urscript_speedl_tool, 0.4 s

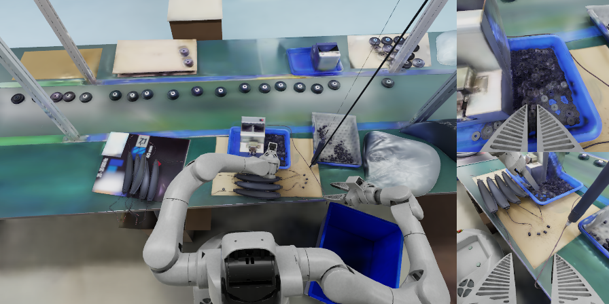R 449 1241 477, -50 77 39, 61 0 79, 69. L 189 1310 688, 13 83 54, 97 0 -24, 12. Camera 1341, -2 87 49, 100 2 0

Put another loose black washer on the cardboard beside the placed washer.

speedl(in_tool([0.000, 0.000, 0.000, 0.00, 0.00, 0.00]), a=5) # right
rq_move(107) # right
speedl(in_tool([-0.025, -0.017, -0.142, -0.03, 0.00, 0.03]), a=5) # left
rq_move(232) # left
